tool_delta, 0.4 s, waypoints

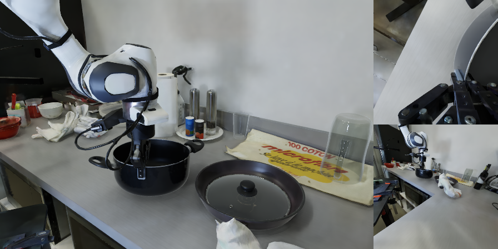R -124 387 632, -3 100 -5, 10 6 99, 4. Camera 499, 0 35 94, 100 0 0

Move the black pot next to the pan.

R508489517493497513496
